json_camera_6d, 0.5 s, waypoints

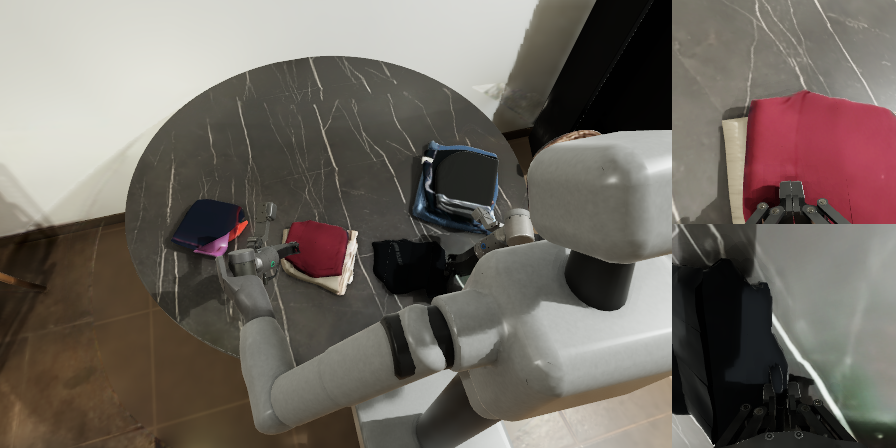R 306 132 1146, -39 47 79, 90 35 24, 10. L -116 58 1179, 36 -17 92, 93 -7 -37, 0. Camera 1038, 0 -57 -82
{"right": {"position": [0.306, 0.132, 1.146], "rotation": [0.166, -0.808, 0.566, 0.905, 0.353, 0.238], "gripper": 0.010}, "left": {"position": [-0.116, 0.058, 1.179], "rotation": [-0.125, -0.983, -0.131, 0.926, -0.068, -0.372], "gripper": 0.000}}

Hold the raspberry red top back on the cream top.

{"right": {"position": [0.307, 0.131, 1.145], "rotation": [0.167, -0.808, 0.565, 0.964, 0.254, 0.077], "gripper": 0.023}, "left": {"position": [-0.115, 0.050, 1.167], "rotation": [-0.125, -0.985, -0.123, 0.926, -0.071, -0.372], "gripper": 0.000}}
